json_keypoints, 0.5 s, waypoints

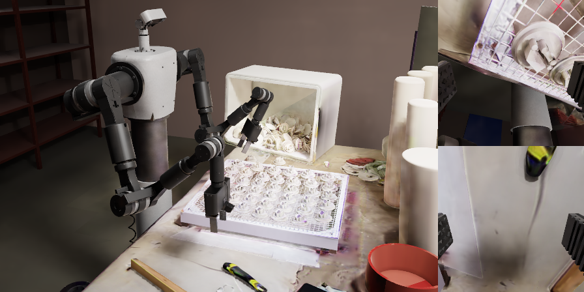R 487 -431 148, 3 -1 -100, 0 -100 1, 80. L 346 311 145, -38 -21 -90, 52 -86 -2, 80. Camera 939 -1679 911, -32 88 -34, 94 34 0
{"right": {"points": [483.7, -429.2, 267.6, 487.4, -380.7, 147.1, 487.1, -480.7, 148.3]}, "left": {"points": [391.7, 336.7, 253.3, 372.4, 268.6, 144.3, 320.6, 354.1, 145.8]}}

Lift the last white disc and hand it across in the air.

{"right": {"points": [483.8, -429.4, 267.6, 487.4, -380.7, 147.1, 487.1, -480.7, 148.3]}, "left": {"points": [391.1, 356.1, 251.5, 375.4, 287.0, 142.5, 320.7, 370.7, 143.2]}}
